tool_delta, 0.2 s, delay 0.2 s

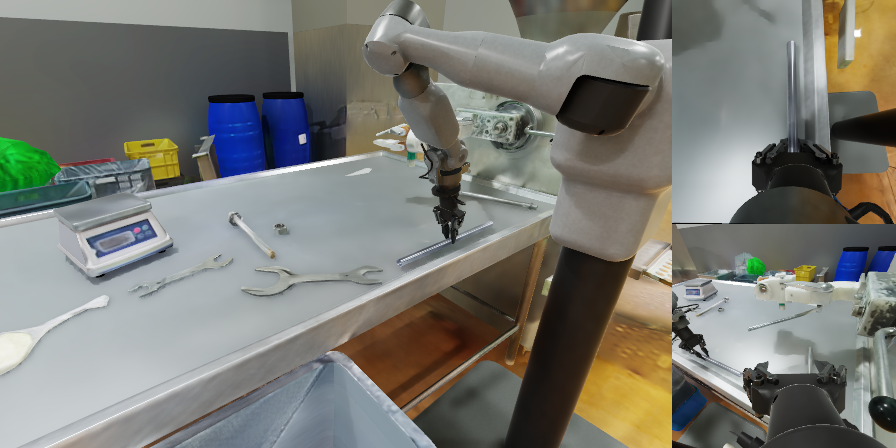R 733 236 1181, -72 58 37, 46 1 89, 89. L 346 480 940, 21 97 15, 58 0 -82, 21. Camera 506, 0 41 91, 100 1 0

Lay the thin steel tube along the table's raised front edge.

L499498508500500500479
